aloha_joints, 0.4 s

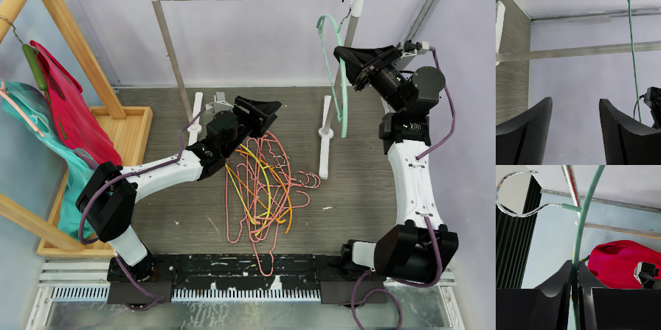R joints -10 72 70 20 -45 100, 368 -217 491, 78 58 22, 21 9 -97, 7. L joints -47 96 64 28 -12 -84, 372 -81 294, 83 -56 -7, 0 -13 99, 50. Camera -169 -21 941, 49 1 -87, 0 -100 -1
[-0.820, 1.672, 1.125, 0.485, -0.211, -1.471, 0.58, -0.167, 1.264, 1.229, 0.354, -0.779, 1.743, 0.08]

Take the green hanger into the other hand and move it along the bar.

[-0.824, 1.635, 1.099, 0.518, -0.169, -1.506, 0.57, -0.166, 1.318, 1.314, 0.313, -0.755, 1.720, 0.00]
